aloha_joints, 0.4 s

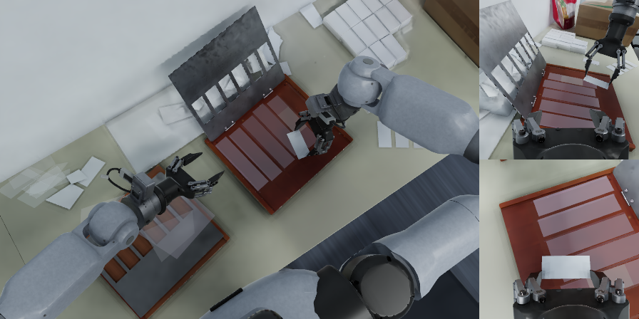R joints -145 0 95 105 23 -17 -66, 338 -369 62, 6 34 -94, 98 -18 0, 74. L joints -20 -48 78 -110 -81 11 5, 401 -131 135, 13 -86 -49, -95 -25 18, 76. Camera 107 -22 1222, 23 -15 -96, -55 -84 0
[-0.342, -0.830, 1.361, -1.918, -1.409, 0.189, 0.084, 0.84, -2.535, -0.004, 1.666, 1.835, 0.400, -0.297, -1.156, 0.83]

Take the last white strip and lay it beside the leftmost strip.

[-0.302, -0.765, 1.303, -1.808, -1.522, 0.091, 0.241, 0.75, -2.536, 0.137, 1.665, 1.791, 0.389, -0.267, -1.162, 0.70]
